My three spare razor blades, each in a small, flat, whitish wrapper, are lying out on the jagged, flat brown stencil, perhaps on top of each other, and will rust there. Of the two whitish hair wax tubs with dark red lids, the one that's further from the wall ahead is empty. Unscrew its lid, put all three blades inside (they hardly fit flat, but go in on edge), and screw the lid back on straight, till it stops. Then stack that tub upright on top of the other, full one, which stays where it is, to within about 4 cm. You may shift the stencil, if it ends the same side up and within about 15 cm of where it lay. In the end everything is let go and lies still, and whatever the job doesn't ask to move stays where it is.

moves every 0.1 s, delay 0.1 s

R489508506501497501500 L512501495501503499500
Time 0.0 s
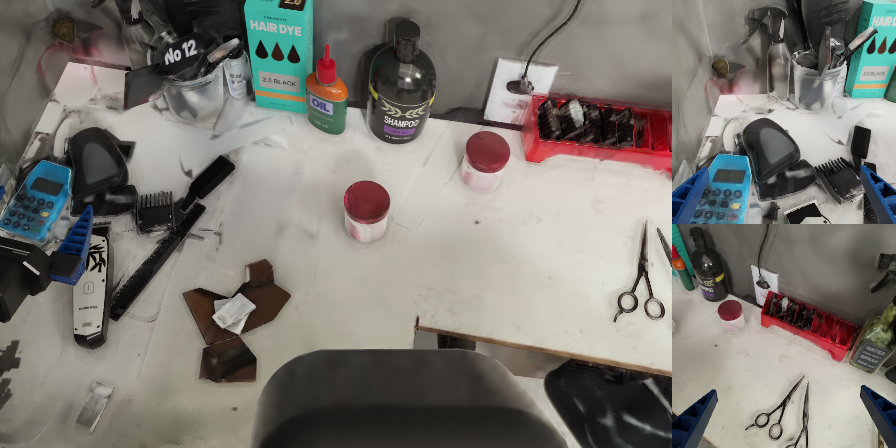C560 R603651342470556577592497538101e622655241 L422682365525525594597497475101e409699245

R478517512503494502500 L524503490503505499500
R483513508502496502500 L518503492502504499500
R483513508502496502500e499499494 L515503493501503499500
R477516513503494502500e499500496 L517501492502504499500
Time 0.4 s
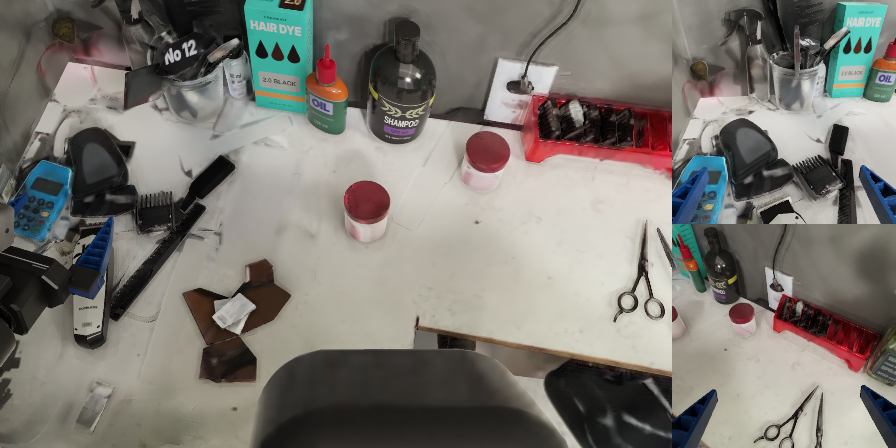C560 R596655347463551578590498544101e622657241 L429683362530522593595498470101e411700242

R474525512501493502500 L522503491502505499500
R483515508501495502500 L513502494
R482513508502495502500 L514502494502503499495
R476515512503494503500 L518502492503504499495
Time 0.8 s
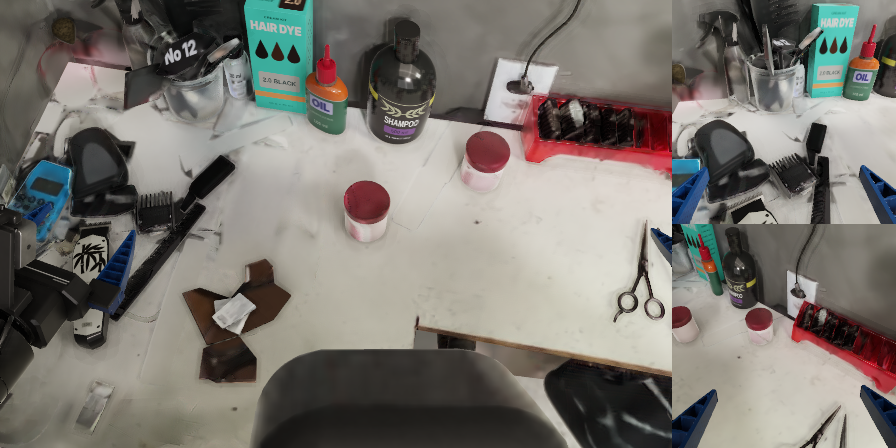C560 R589662351456549575586499551101e621658241 L435683359535520592594498465100e414701239

R472519513503493503500 L522503490502504498500
R482511508502496502500 L514501494501503499500
R480511507502496502500 L514501494501503499500
R474513511503494502500 L518502492502504499500
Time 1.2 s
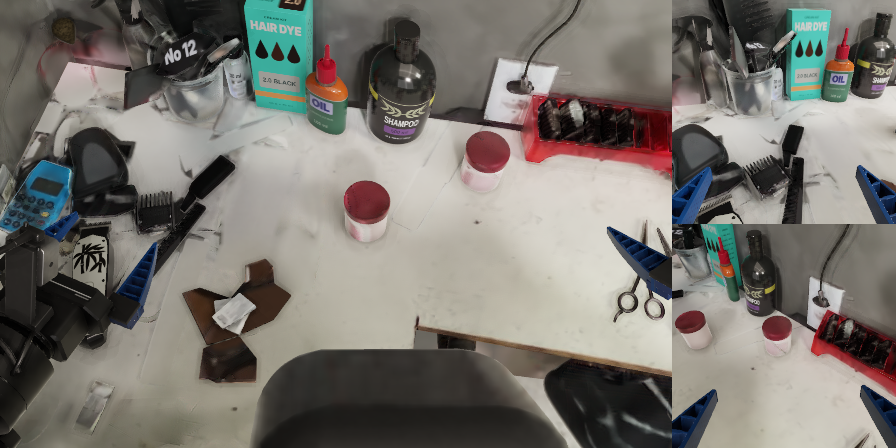C560 R580668355449545574582500557101e621662244 L442684356540517590592497460097e417702236

R469517512503492503500 L522503490502505498500
R481510508502495502500 L513502494501503499500
R481509508502496503500 L514502494502503499500
R473511511504494503500 L520501492503504499500
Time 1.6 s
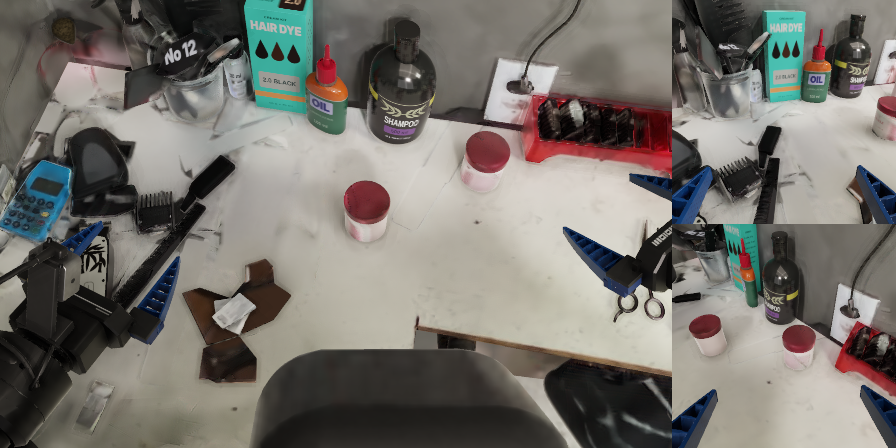C560 R569674360441540570577500564101e620665249 L449685353546513588589498454097e419702232

R470514511503493503500 L522503490502504498500e501496488
R473511510496498499500 L526502488503505498494e499494486
R474510510490503494500 L531505486502507499494
R471508507488503490500 L533505485503508498495
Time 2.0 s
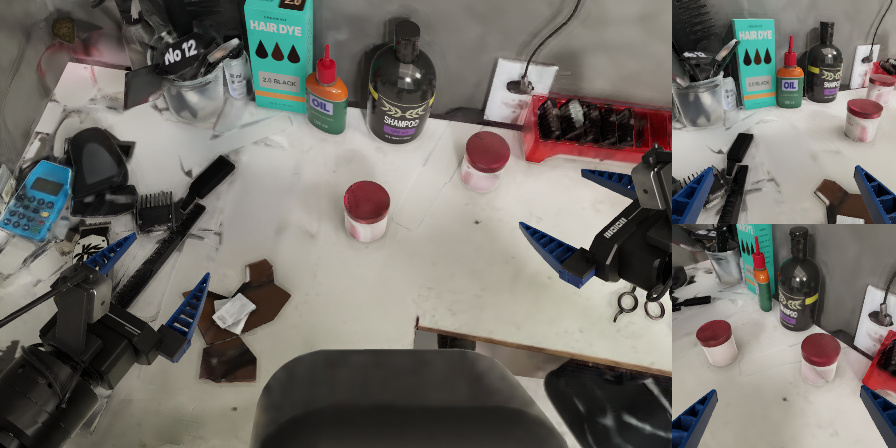C560 R558679365440544567576504565101e621661258 L460686348553509584585498447092e421701227

R471509506486504490500 L533503485504507498500
R472507507487504489500 L532505486502507498500
R472506507487504489500 L533503486503507498500e500496492
R471502508487504490495 L531503487503506498500e498495493
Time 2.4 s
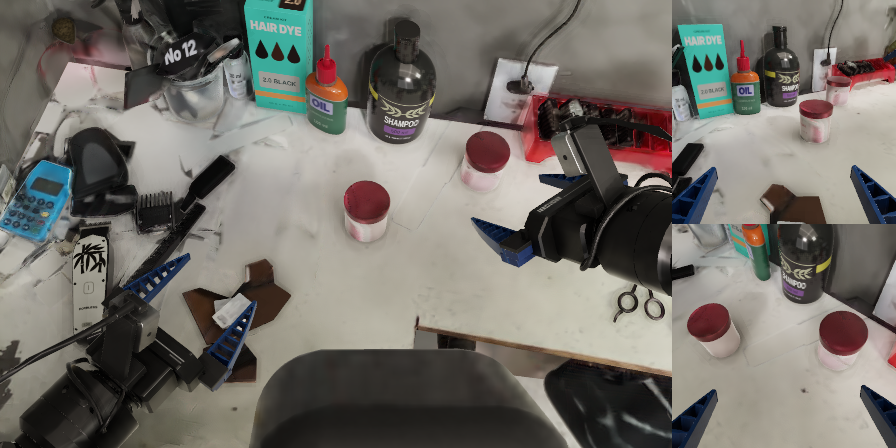C560 R549685366452564559581507558101e621647274 L472687343561504579580500439090e424701224

R468499510488504491495 L530505486502507498500
R466498510488504491500 L517503492501504498500
R466499508487504492500 L504503498
R467499508487505492500
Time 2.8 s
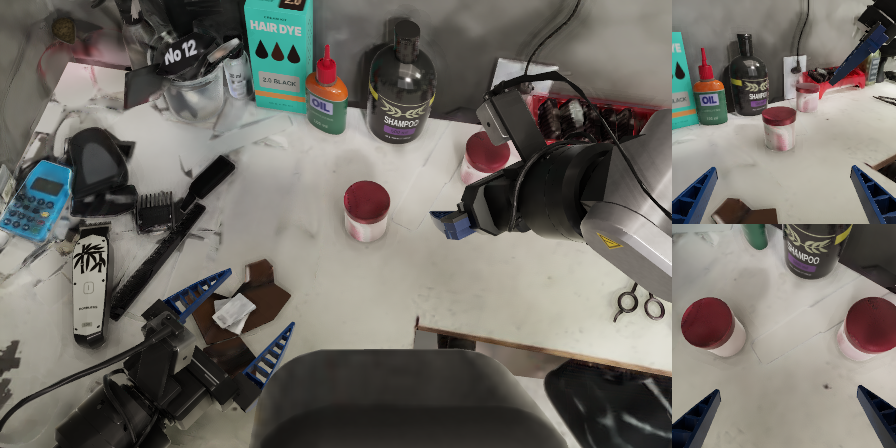C560 R538688369467582547587507549097e608648298 L482688338566500575575500434090e423700223

R468500507486505491500e451476543
R467500507486505491500e451463536 Le493497500
R471499508487506490500 Le492497500
R483498505493503494500
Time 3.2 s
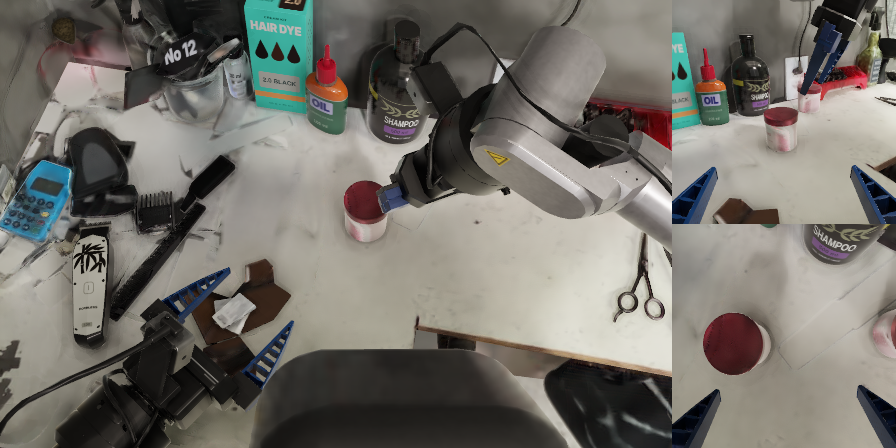C560 R525690371481594529591507540097e589640315 L481688339566500575575500434090e422699223

R485498504494503495495
R484502503491504494495e463474510
R482500504492503494500
R491498505496502496500
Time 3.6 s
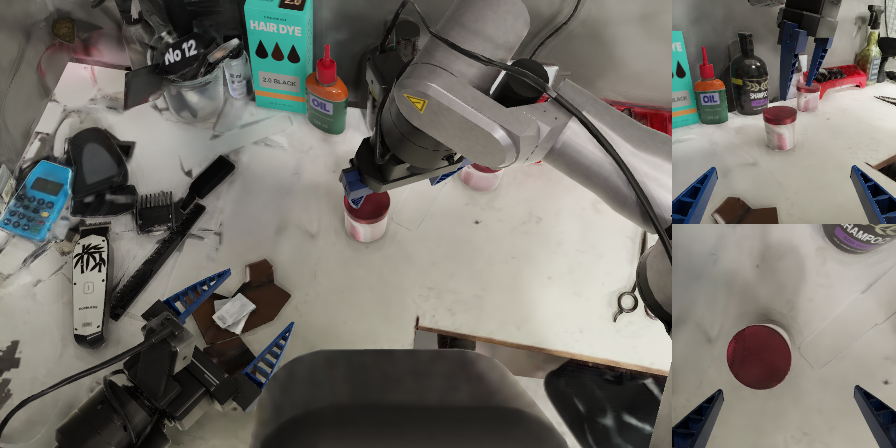C560 R518690372489598517594504535092e574631320 L481689338566500575575500434090e422699223

R492499503497502497500
R492500502496502497500
R491500502496501497500
R494500502497502497500
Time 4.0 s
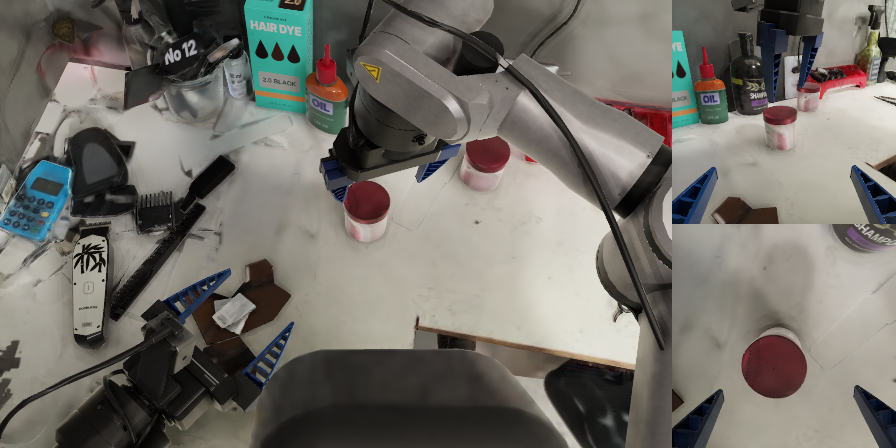C560 R514690373494599511595503532092e564627322 L481689338566500575575500434090e422699223

R495500502498502498500
R496499502498501498500
R496499501498501498500
R496499502498501498500
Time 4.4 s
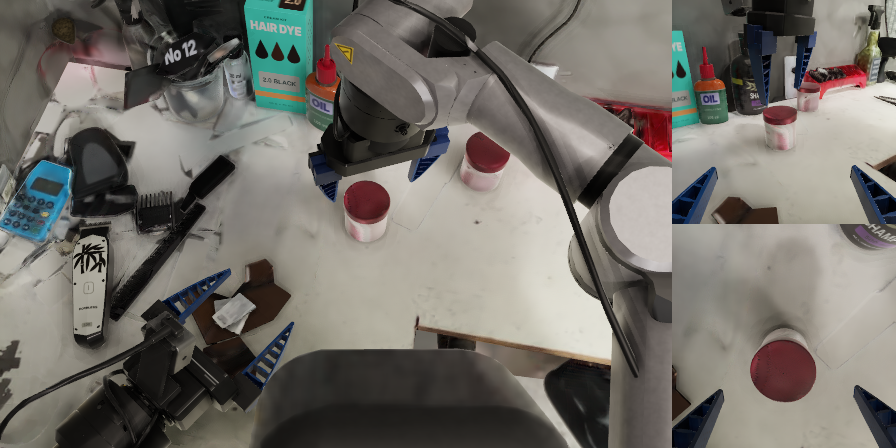C560 R512691374496600507595501530092e556624322 L481689338566500575575500434090e422699223

R496500501
R498499502
R499499500e494496499
hold
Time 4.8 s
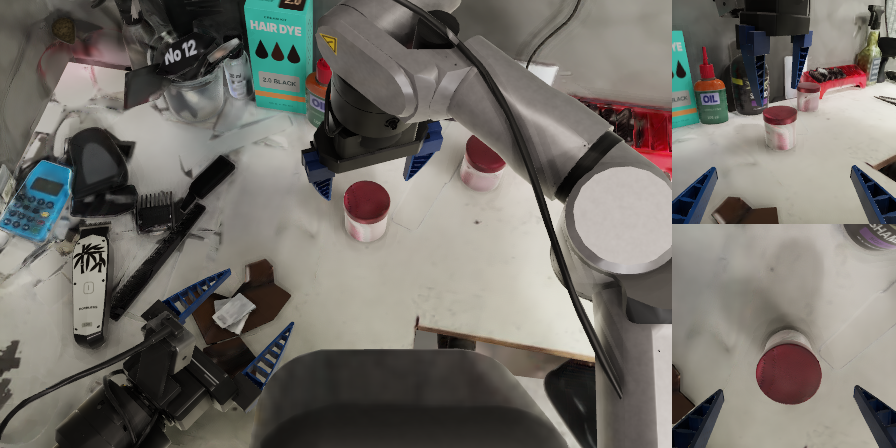C560 R511691374498600505596501529092e552623322 L481689338566500575575500434090e422699223

R502499501
hold
hold
hold
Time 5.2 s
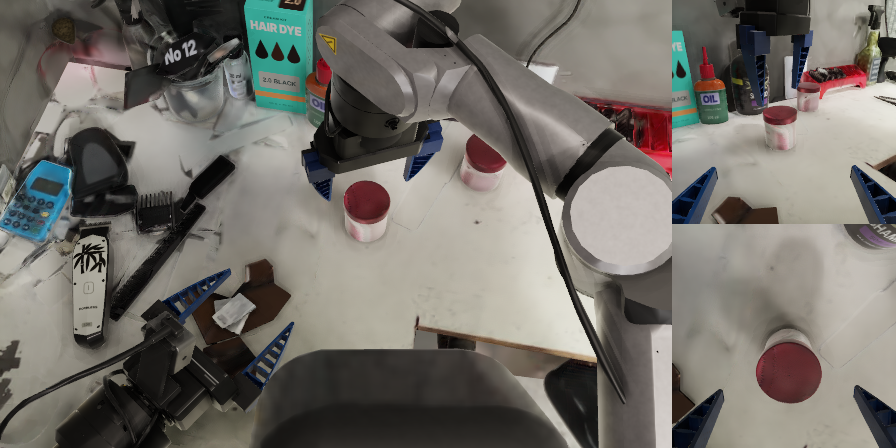C560 R511691374498600505596500529092e551623321 L481689338566500575575500434090e422699223

hold
R500510501498501499490
R500520501497502499490
R501527498496503499487
R501527499496503499491
R500516499497502499460e488507500
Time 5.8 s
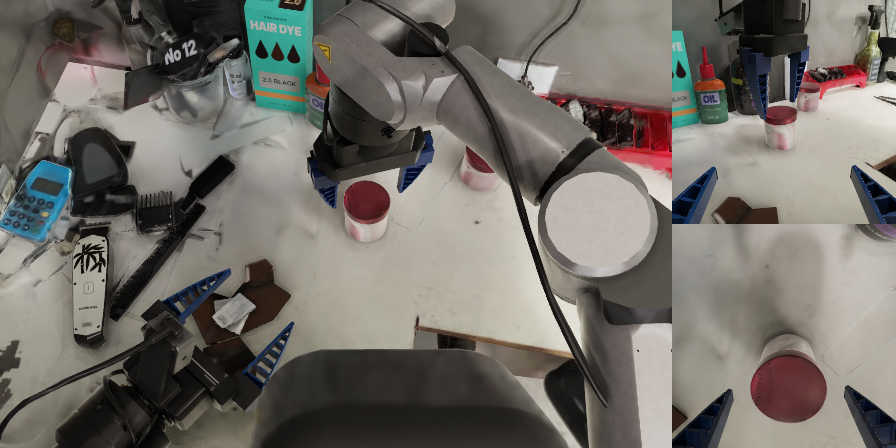C560 R511698374499600502596500527077e548626322 L481689338566500575575500434090e422699223

R500506499499501499460e494500499
R502499502501500499460
R500500500500500500460
R500500500500500500460
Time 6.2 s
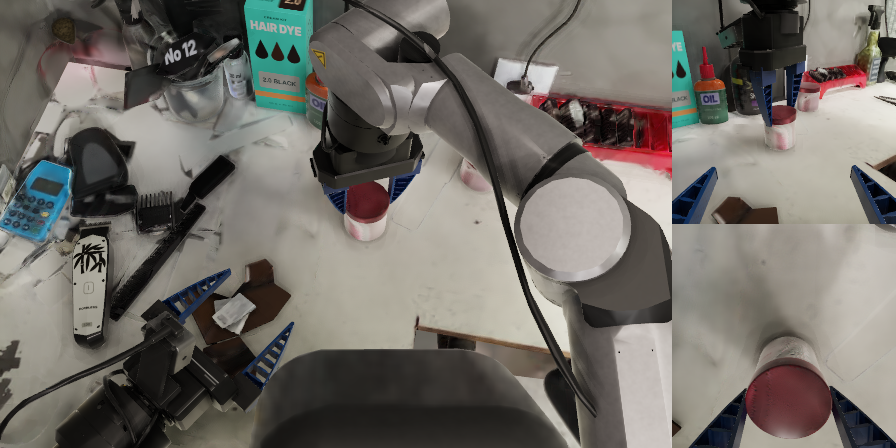C560 R511701374500600500597500526055e546628322 L481689338566500575575500434090e422699223

R500500500500500500460
R494495493
R488490485
R483486480
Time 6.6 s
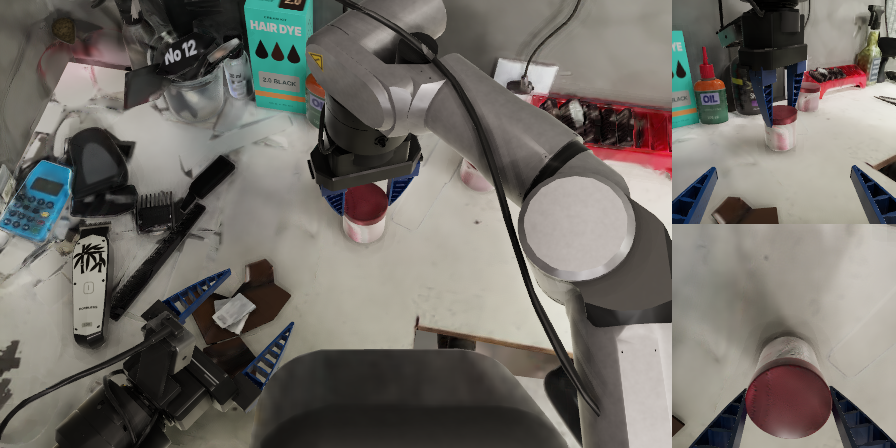C560 R510700372500600500597500525055e547627322 L481689338566500575575500434090e422699223

R482485479
R482485478e499479494
R482485478e497478493
R485485481
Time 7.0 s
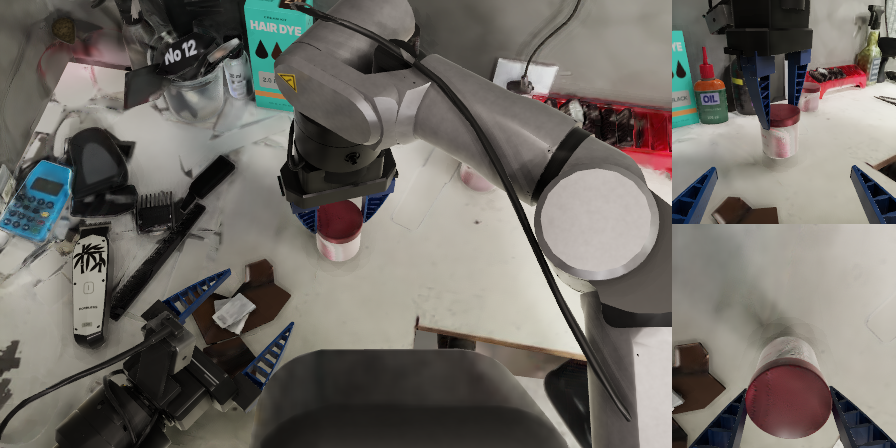C560 R502694363499600499597501526055e548620320 L481689338566500575575500434090e422699223

R484486480
R490491487
R491492489
R490492487
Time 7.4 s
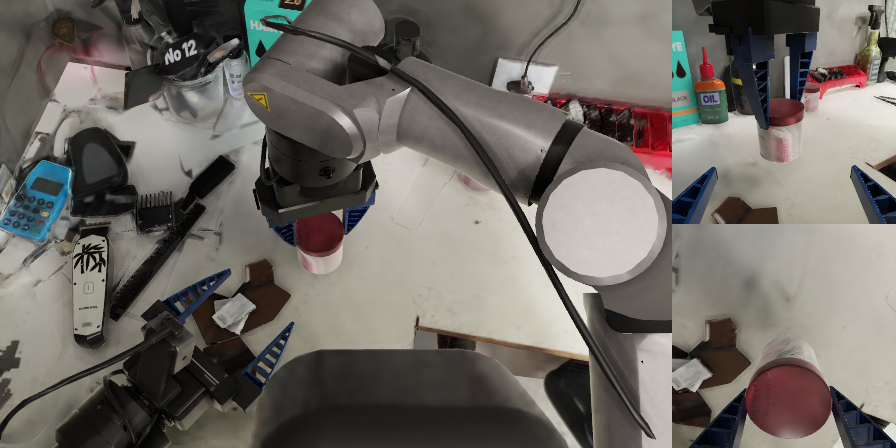C560 R497690357500600500597500526055e546615318 L481689338566500575575500434090e422699223

R489491486
R493494490
R495496492
R495496492
